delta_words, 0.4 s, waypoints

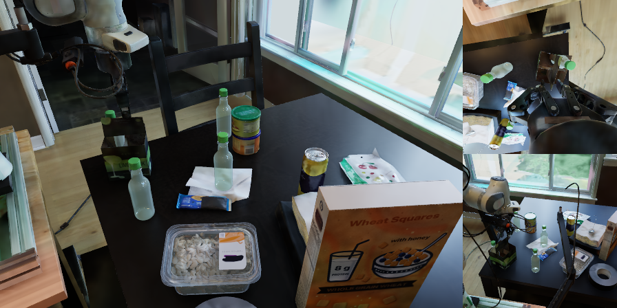R -270 405 758, 0 100 4, -33 -3 94, 36. Camera 602, 0 58 81, 100 0 0

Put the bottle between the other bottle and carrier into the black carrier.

R right 21 up 29 near 71 tipnear 1 ccw 33 open 10
